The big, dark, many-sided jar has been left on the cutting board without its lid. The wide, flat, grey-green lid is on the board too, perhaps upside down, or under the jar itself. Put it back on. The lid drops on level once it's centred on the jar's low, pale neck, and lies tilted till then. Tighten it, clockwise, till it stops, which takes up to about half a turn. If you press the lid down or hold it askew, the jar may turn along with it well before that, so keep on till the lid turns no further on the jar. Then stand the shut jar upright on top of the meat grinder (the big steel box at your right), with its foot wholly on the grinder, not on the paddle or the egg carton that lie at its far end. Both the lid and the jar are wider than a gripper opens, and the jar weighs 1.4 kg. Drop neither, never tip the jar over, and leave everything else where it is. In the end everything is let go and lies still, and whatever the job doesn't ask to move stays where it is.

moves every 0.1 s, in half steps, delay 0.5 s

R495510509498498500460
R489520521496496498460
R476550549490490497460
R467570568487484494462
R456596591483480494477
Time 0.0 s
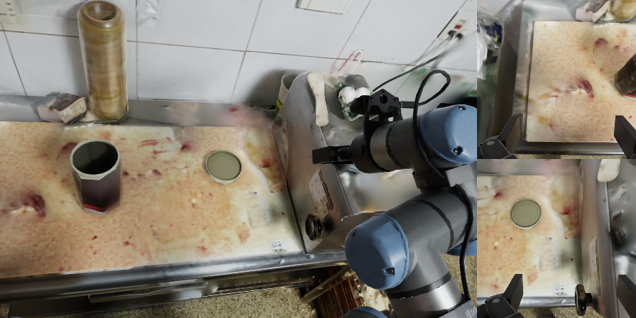C553 R583636357494588547599499515087 L391633326493587548598498518087

R451604601481478492487
R448612608479478491500
R448610608479476491500
R448608608479476491500
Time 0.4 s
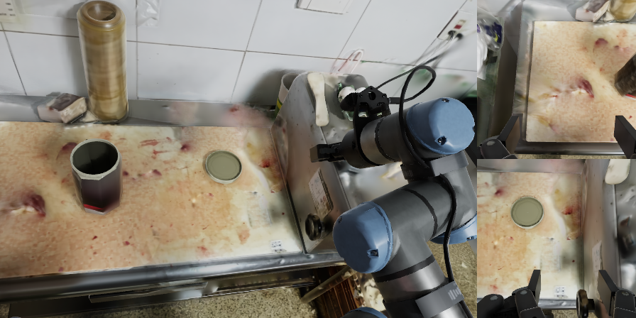C553 R580643364493591542598498521047 L391633326493587548598498518087

R448608610479476491500
R446608610479476491500
R448608610481476492500
R446608610481476492500
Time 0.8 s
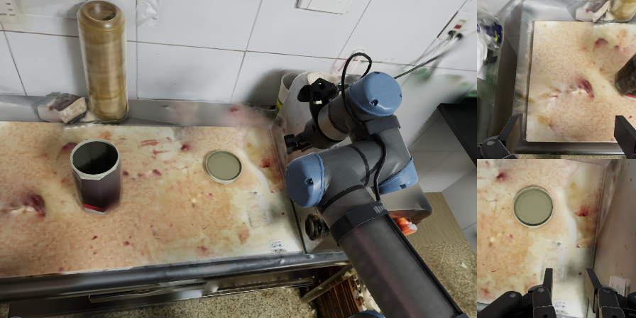C553 R570663383493595529594496535033 L391633326493587548598498518087

R448608608481476492500
R456612589481478492500
R465614570481480492500
R481604538489488495500
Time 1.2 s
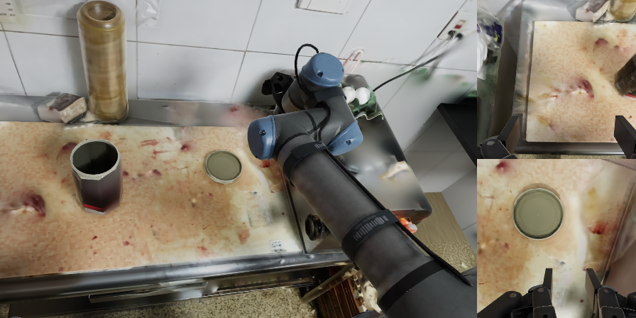C553 R561683403495599515587497550033 L391633326493587548598498518087

R490590519494494497500
R500562502
R500542500
R500520498
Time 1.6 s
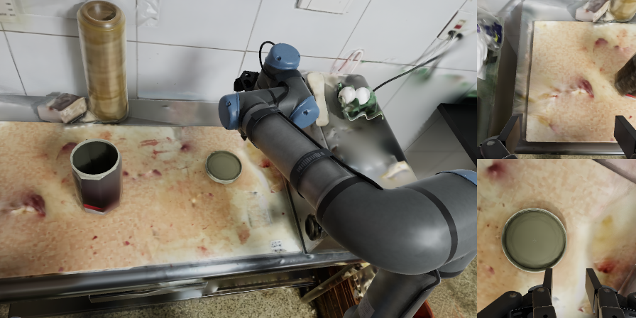C553 R553703420499600502579499561033 L391633326493587548598498518087

R500510498
hold
hold
hold
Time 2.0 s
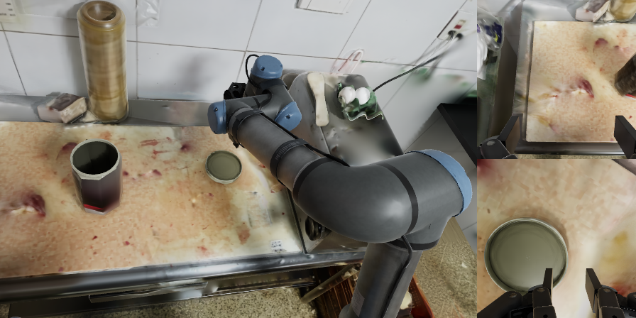C553 R552716422500600500577500563033 L391633326493587548598498518087

R502512498
R502524496
R505544495
R507558493
R507562495
R504556497
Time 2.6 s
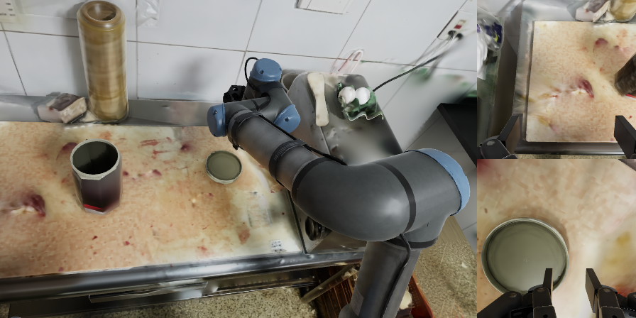C553 R552717422500600500577500563033 L391633326493587548598498518087

R502544500
R502538500
R502524500
R502516500
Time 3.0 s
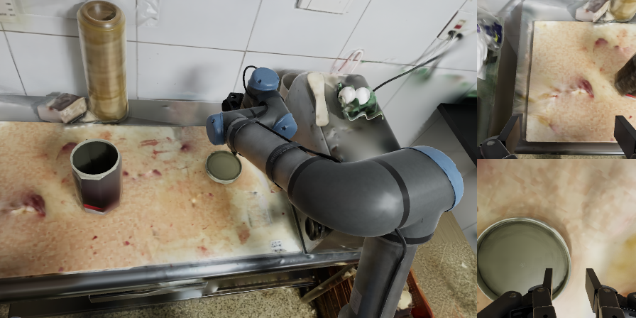C553 R552727421500600500577500563033 L391633326493587548598498518087

R502506500
R502504500
R502502500500498502466
R502500500500498502466
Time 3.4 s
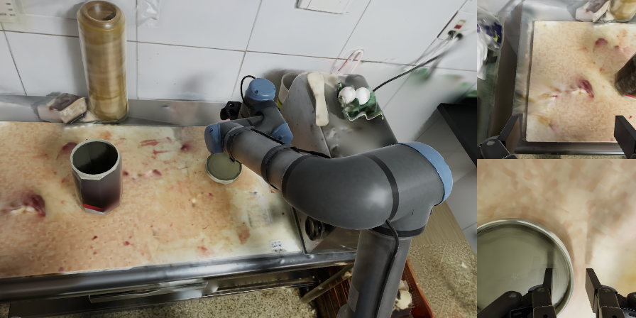C553 R552734421500600500577500563033 L391633326493587548598498518087

R502500500500500500466
R502498498498502498481
hold
hold
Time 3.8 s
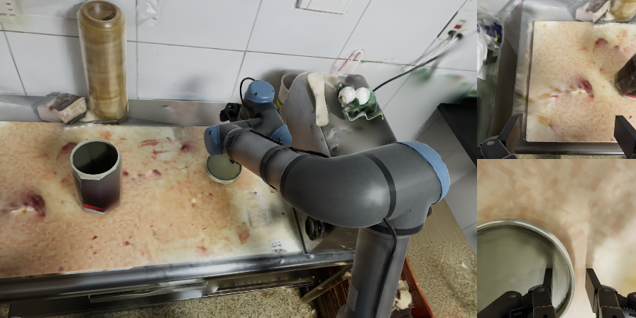C553 R553735421500600500577500564033 L391633326493587548598498518087

hold
hold
hold
hold
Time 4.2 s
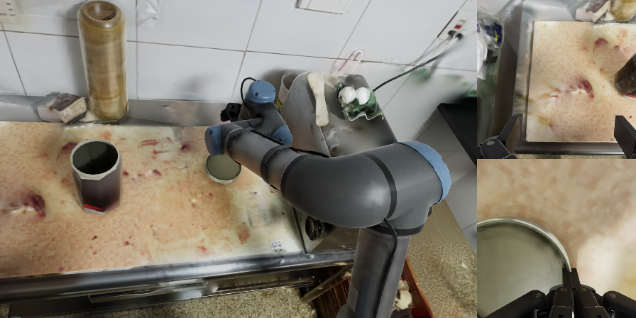C553 R553734420500600499577500564001 L391633326493587548598498518087

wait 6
R502492500 L504502502502504502460
R502484500502498500498 L507504505505508507460
R502454500 L519510510512516514460
R502430500 L528512514516524520476
R485402494 L542520521522536529492
R467388490500498502498 L547522526528542536500
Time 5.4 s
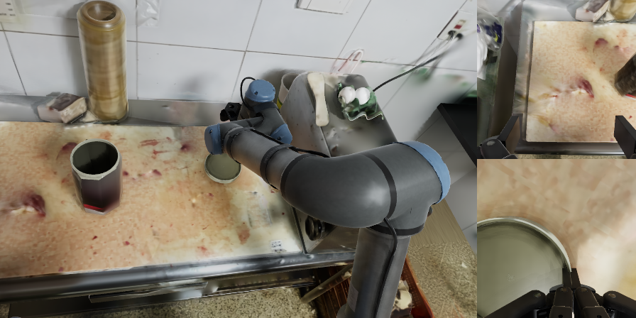C553 R553734421500600499577500564001 L391633326493587548598498518086

R440380480499496504498 L555528529533548543500
R427382474498492504498 L557526529533550543500
R415386471497488506498 L558528532533552545500
R415386473495486505498 L558528532535550543500
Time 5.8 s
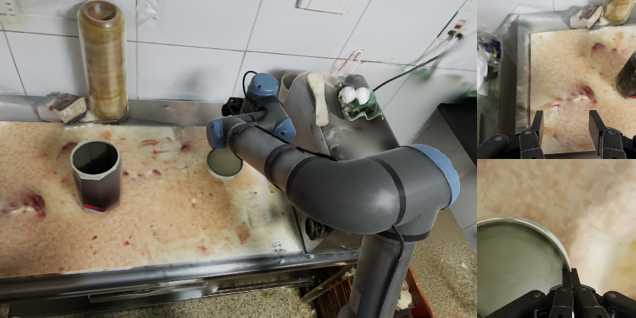C553 R552724420500600500577500564001 L396635329491582557600508504044

R411390472495486507498 L559528530535550545500
R407392472495484505498 L559528530535550545500
R399404469493482507498 L559528530533552545500
R393412466493482507498 L559528530533552543500
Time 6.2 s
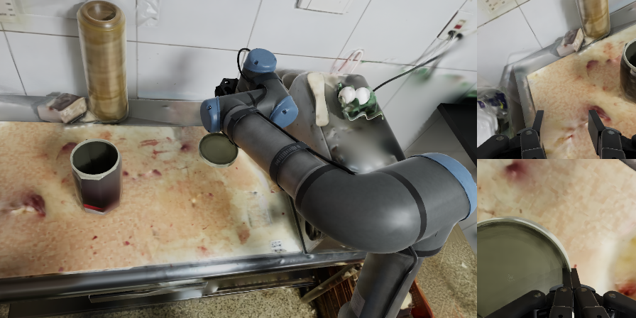C553 R540703416498600498574503567001 L406641334492565575591536478044

R384428463493482507498 L559526528533550543500
R378442458493482505498 L559528528533550543500
R373460455493484505498 L559530528533550543500
R369470455493484505498 L557530529533550543500
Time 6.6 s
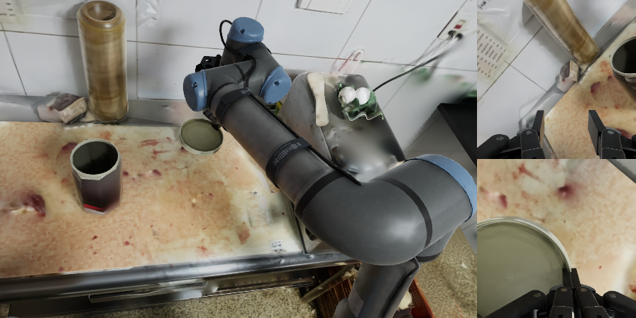C553 R523684411495600494566508574001 L417646340503546589566565464044

R367484453493486505498 L552532533533550541500
R367490453494488503498 L549534539531550540500
R373496451496492501498 L541534542528542536500
R377496454 L537534543522534531500
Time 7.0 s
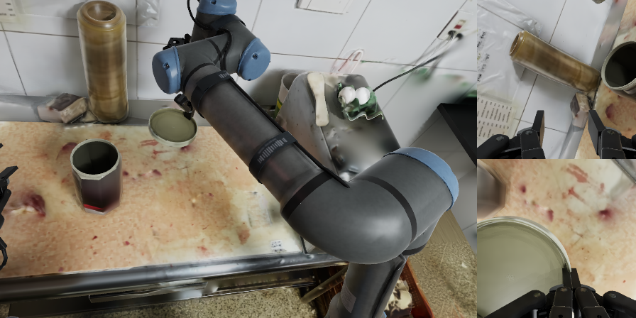C553 R501672403492599488557514581001 L428651345522530593533587464044

R398496461 L525528540514520516500
R416496467 L522522533505510507500
R446498479 L513514522
R464500485 L508510515
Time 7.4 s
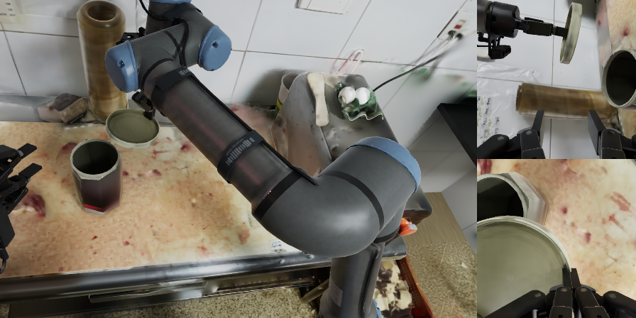C553 R477670395490598484551519584001 L437657352544521587499597477044

R487500494 L501504508
R494500497
hold
hold
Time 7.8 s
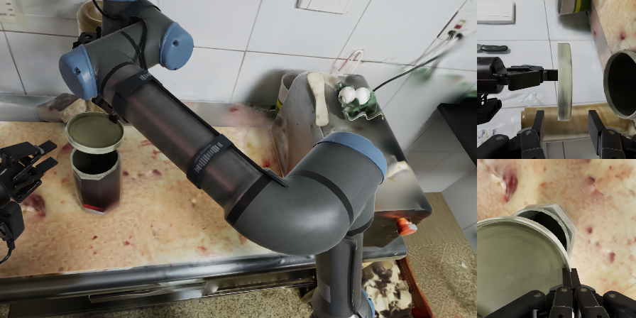C553 R460669388490598484550519585001 L441661358550519584490598483044

L505500507
L508502513
L517504526
L518506533
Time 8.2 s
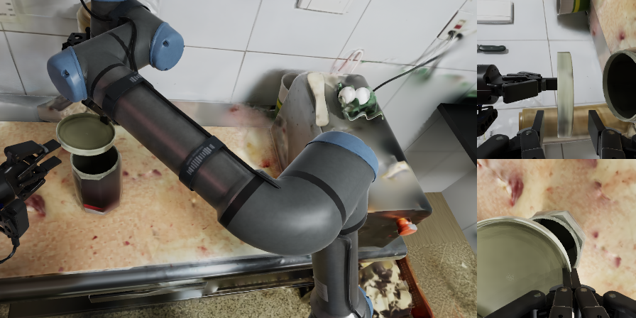C553 R458669388490598484550519585001 L441662359550519584490598483044

L516506530
L510506519500498500500
L505502509
L504500502
L500500500500500500460
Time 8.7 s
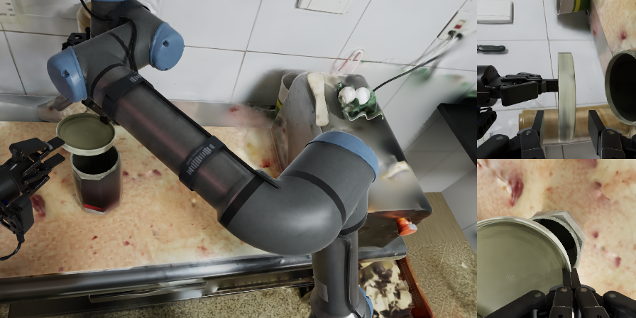C553 R458669388490598484550519585001 L444663363550519584490598484044

L500500500500500500460
L500500500500500500460
L500500500500500500475
L500500500500500500482
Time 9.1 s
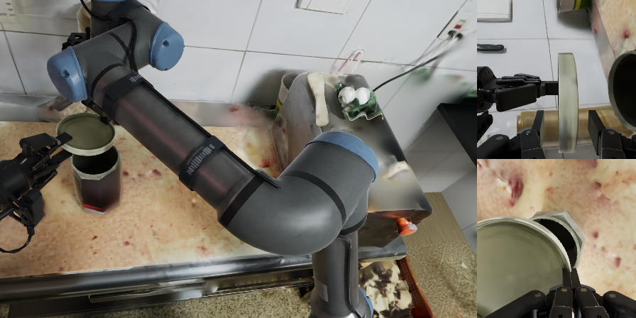C553 R458669388490598484550519585001 L445663365549519585490598483044

L500500500500500500482
L500500500500500500482
hold
hold
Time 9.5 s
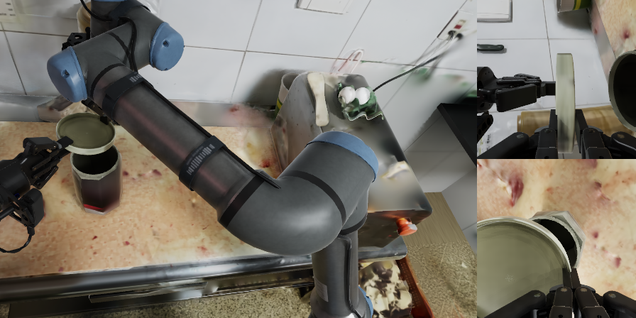C553 R458669388490598484550519585001 L445663365549519585490598484018

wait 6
R500498500498498500525
R500498500498498500525 L500502500
R500498500498498500524
R500500500500500500513
R500484500
R500468502
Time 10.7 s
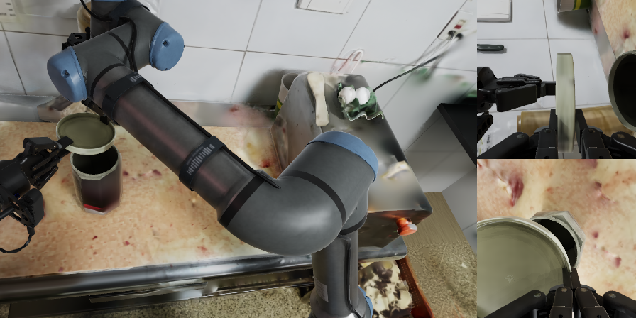C553 R458669388490598484550519585001 L445663365549519585490598484018

R515452526494518501509 L500500500490498483490
R530454552488536500509 L500500500482494467490
R538468563478560495513 L500500500463486439490
R533484557475570493506 L500500502453482423490
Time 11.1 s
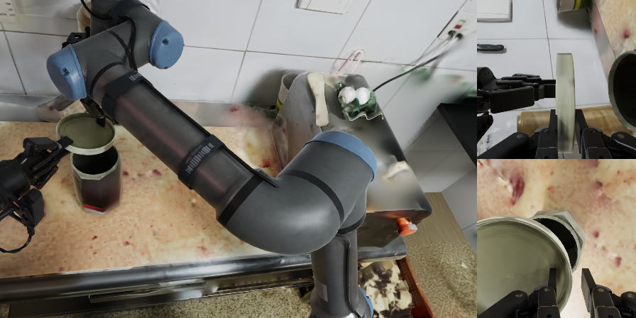C553 R458669388491598483549519585025 L445663365549519585490598484018

R522498533479566491507 L500500502447480409490
R512500514485556490500 L500500502447480409490
R502504498489544489500 L502500500447480409490
R504504499489542491500 L502502500447480411490
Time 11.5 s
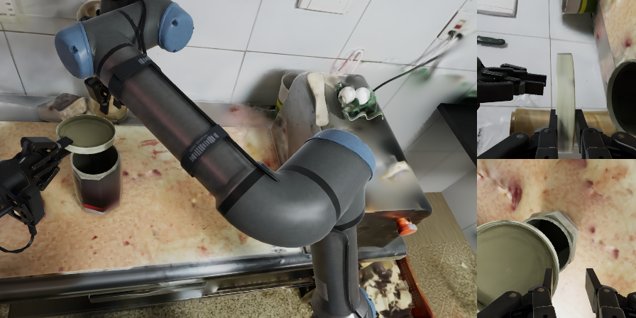C553 R463660395487597479565524572034 L445663365550519585509596473018

R502508500491538491500 L504502501447480411490
R504510501491538491500 L504504502447480411490
R504510501491538491505 L504504502447480409490
R504514499491540491505 L504504502447478411490
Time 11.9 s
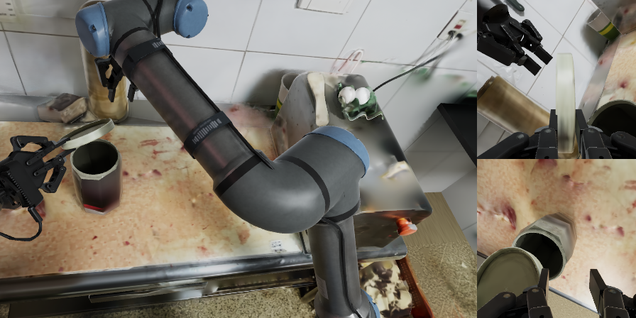C553 R465660399484595474588525540041 L445664365550519585562561450018

R504516497491542489506 L504506502447478411490
R504518497491544489500 L504508501447480411490
R504526497489548489500 L504514501447480409490
R504528497489550489500 L506520501447480409490
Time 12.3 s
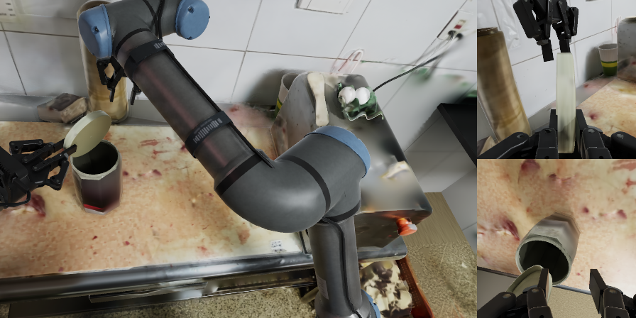C553 R466663399483595472596521515041 L446664365550519585586499449018

R503532494490550487500 L506528503447480411490
R501534492490548487500 L504534501448482415490
R499532492491540489500 L502532500457484428490
R497528492493534491500 L502528500465486441490
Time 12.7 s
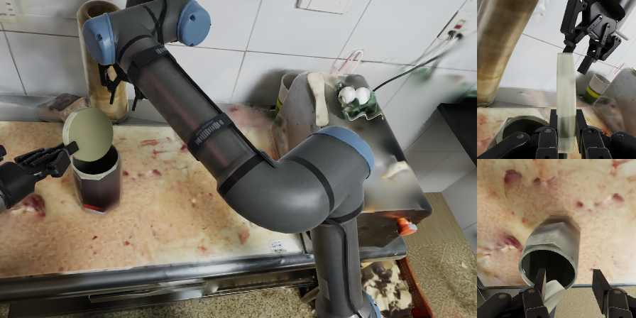C553 R467667399482594472598514487047 L446666365550519585572437472018

R497518494495522493500 L502520500479490461490
R499514494497516496500 L500516500485494474490
R499504496498506498500 L500508500493498489490
R499502496
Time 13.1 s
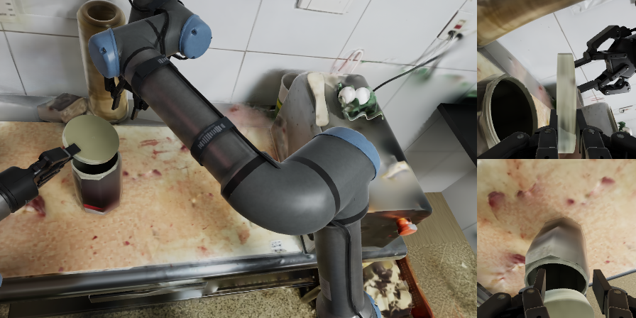C553 R467673398481594471590505457047 L447671366550520584529404505018

R498496498
hold
hold
L500506500
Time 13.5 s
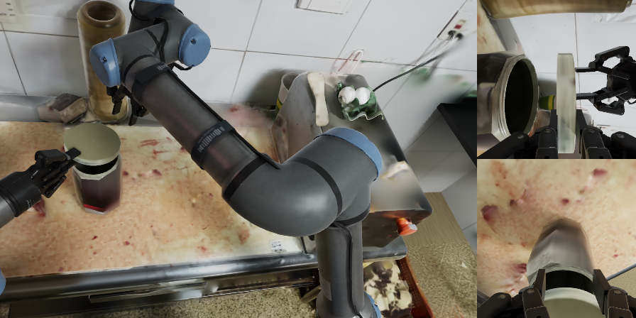C553 R467677397481594471584500446047 L447674366550519585510402517018

R498498500 L500512500
R498498502 L500528502
R496500501 L500536502
R498504502 L500538502
R498504500 L502532500502500500490
L500522500
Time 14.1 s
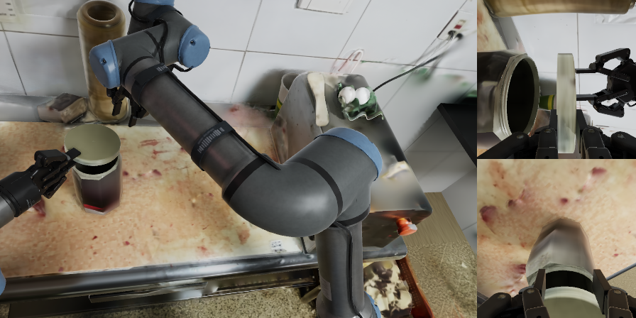C553 R467676397482594471585500447047 L447675366550519585510402517018

L500516500
L500506500
L500504500
hold
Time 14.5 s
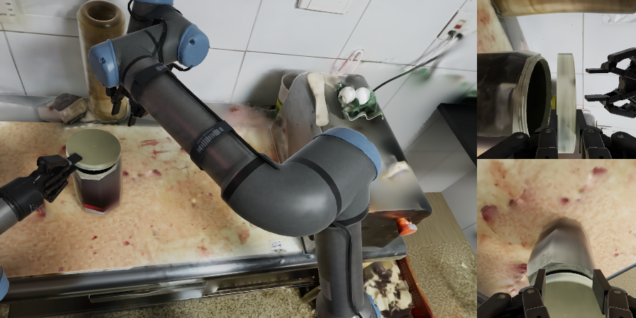C553 R466676397481594471585500447047 L447681366550519585510402516018

hold
R500502500498502498500 L500500502498502500514
R500504500 L500498502498502500508
L500496502498500500508
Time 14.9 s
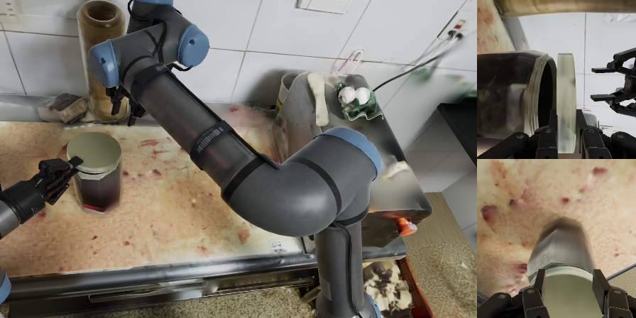C553 R466676397481594471585500447047 L447683366550519585510402516018

hold
L495498495
L494498487
L484494470
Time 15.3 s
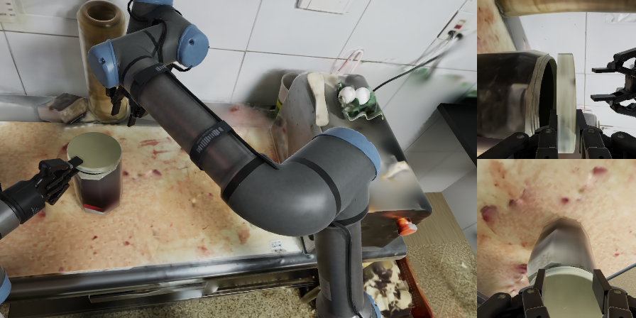C553 R466677397482594471584499446047 L447683366551519584510402517026

L475490458
R500500500 L479490463478492483505
R498500500 L489494474456482468505
R496504499500496500500 L500498484437470456507
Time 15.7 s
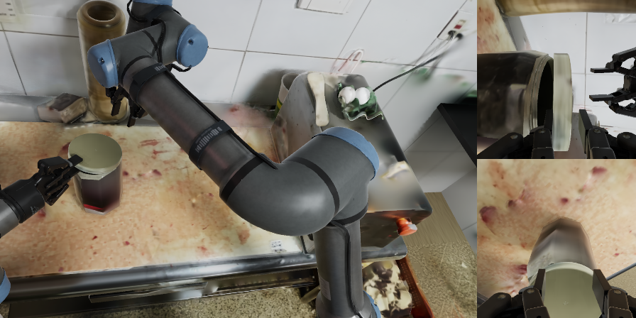C553 R466677397482594471584499446047 L447683365550520584510402517026

R494506499 L502500486433466453500
R492510501500494500500 L504500488431460453500
R492512499500494500500 L501500490433456453500
R490514499500490500500 L503500490435450457505
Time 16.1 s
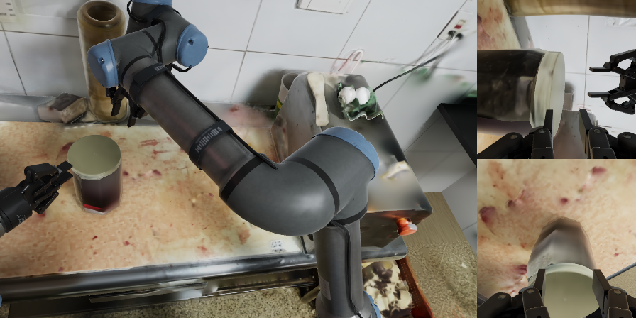C553 R466677397482594471584499446047 L443681359548525584499404530031

R490516499500490500500 L505500493437446460505
R486520498500486500500 L509502495436444468508
R482524496500484500500 L508506497435442472500
R479530493500480500500 L512516504434438477507
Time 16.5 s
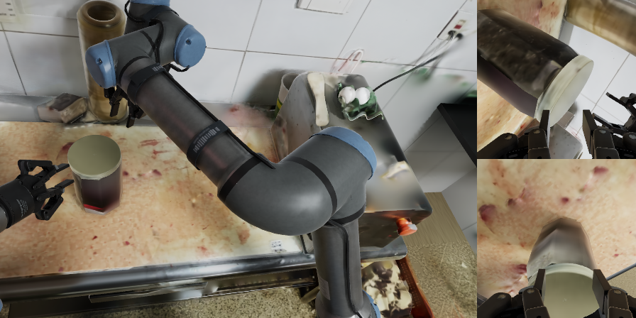C553 R465678397483594470586499449047 L444682357539548578462431561033

R477534491500478500500 L513524508436436482500
R479534489500478500500 L516530516441440488506
R481532490500478500500 L514528518448448493500
R487526492500484500500 L512522516464464497500
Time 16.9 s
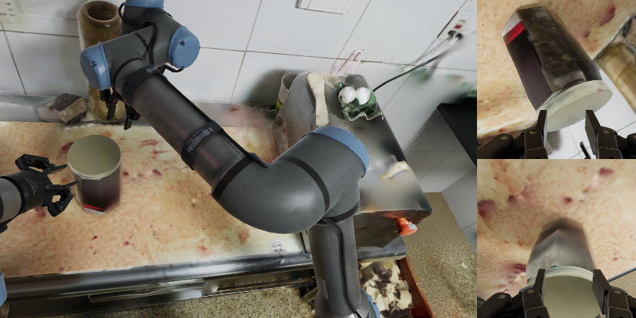C553 R463681396485594469590499456047 L445682356527571565428470562042

R491518495500490500500 L507514511476476499500
R494510497 L503508504488490500500
R498506500 L500502502494496501500
R500506502
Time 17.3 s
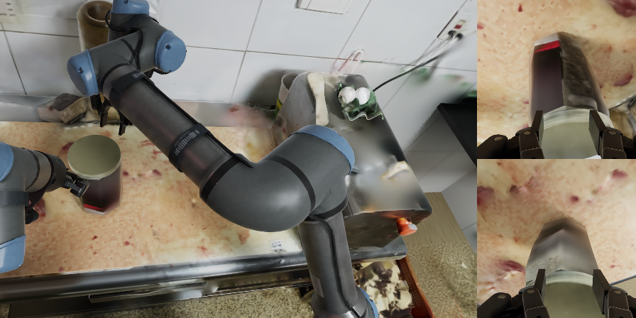C553 R459687394490594467595499468047 L447687358513590542407497536048

R500504502
hold
hold
hold
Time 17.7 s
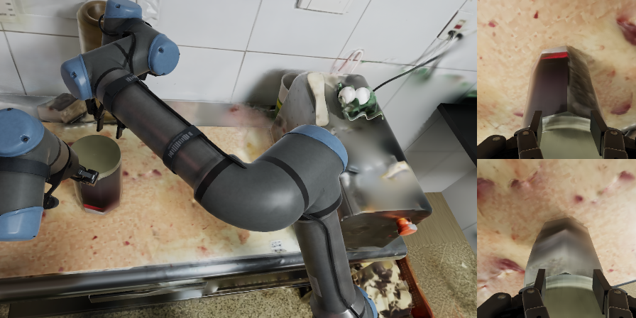C553 R458689393491594467596500472047 L448689359510594533404501527048

R499510494 L503508506
R498518486 L504518513
R498516484 L504516513
R497502490 L503508506
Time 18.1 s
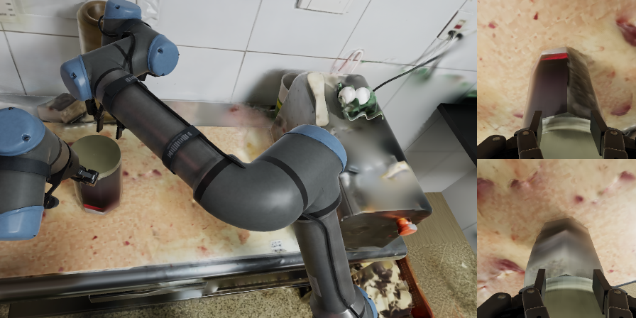C553 R458689394491594467596499473047 L448689359509594533404500527048

R499496494
R499498494 L502500502
R501498494500504500500 L499500504502504498500
R501498492500508500500 L497500506502508498500
R507496489500518500500 L491500507502520498500
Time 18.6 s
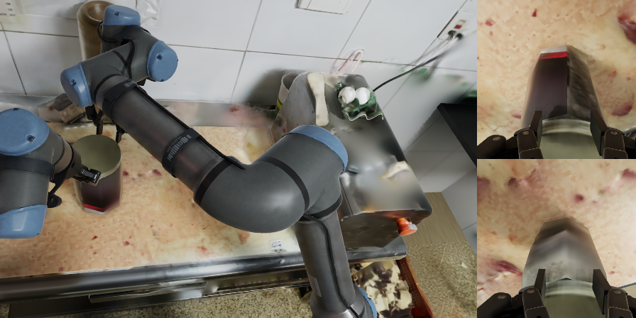C553 R457692392491594467596499473047 L449691361509594533404500527048

R514498488498526500500 L487500506500528500500
R518498484498536500500 L483500510500538500500
R518498482498540500500 L482500514500540500500
R521496480500544500500 L480500516500544498500
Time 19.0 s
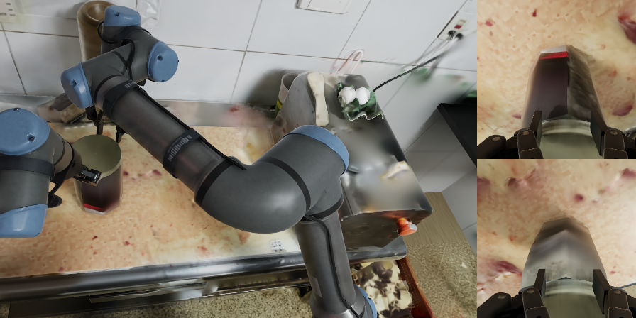C553 R458692392491594468596499470047 L448691361510594533404500529048

R519496478498544502500 L482498516500544498500
R517498476498544502500 L482498518500544498500
R517498476498544502500 L483498520502544500500
R515498476500544500500 L483498522502544500500
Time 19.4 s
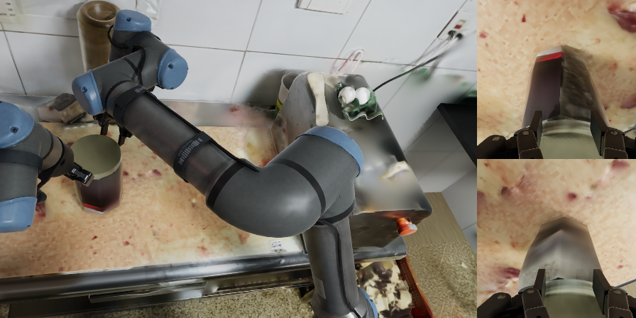C553 R461692390484594470588499452047 L445691362516594530412500548048

R515498474498544500500 L485498522502544500500
R511498473498542500500 L487498525500544498500
R510496473498542502500 L489500525500544498500
R508496471500542500500 L491500525500544498500
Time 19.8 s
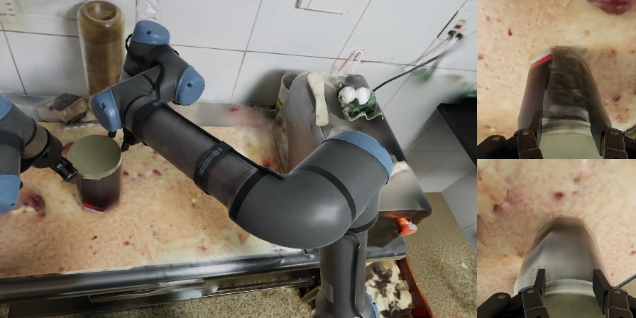C553 R465692388476594476570500429047 L442691365524594524429501570048

R506496470500544500500 L493500525500544500500
R504496470500544500500 L495498526500544500500
R502498470500544502500 L496498528500544498500
R500496470500542502500 L499500526500544498500
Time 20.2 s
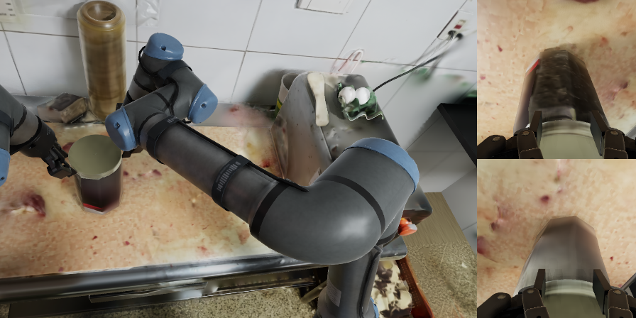C553 R468692384471594483548499412047 L439691369530594516452501588048

R498496469500542502500 L500500528500544498500
R496496469500544500500 L505500527500544500500
R494496469500544500500 L505500527500544500500
R494496469500544502500 L507500525500544498500
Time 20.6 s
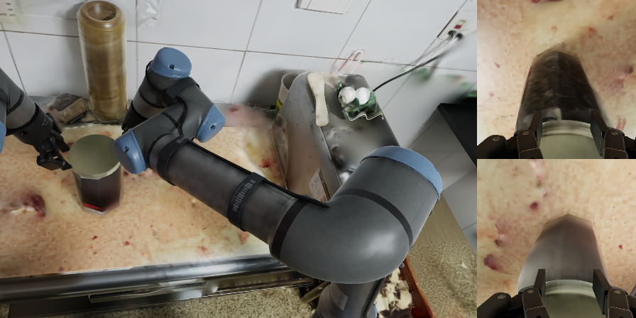C553 R469692380467594492521499402047 L437691373533594507478501598048

R492496471500542502500 L509500527500544498500
R490496470500542502500 L511500526500544498500
R487496472500542500500 L511500526500544500500
R487496472502542502500 L513500522500542498500
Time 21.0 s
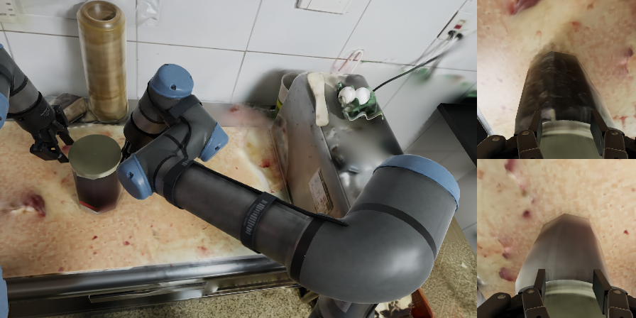C553 R469692375467594502493499400047 L437691378534594497506501600048

R487496476502540502500 L513500522500540500500
R490496483500528502500 L512502514500528500500
R488496486500524500500 L511502511500526500500
R488496486500524500500 L513502510500526498500
